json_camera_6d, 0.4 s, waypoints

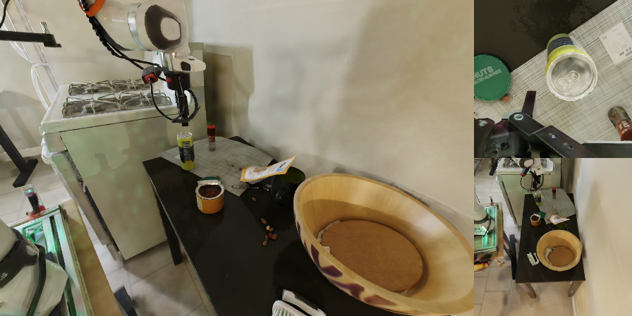R -192 -131 660, -4 85 53, -35 -51 79, 88. Camera 447, 4 -84 -53
{"arm": {"position": [-0.192, -0.131, 0.660], "rotation": [-0.937, 0.150, -0.316, -0.347, -0.513, 0.785], "gripper": 0.088}}

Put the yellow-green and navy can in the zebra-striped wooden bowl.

{"arm": {"position": [-0.196, -0.055, 0.699], "rotation": [-0.937, 0.146, -0.317, -0.346, -0.511, 0.787], "gripper": 0.088}}
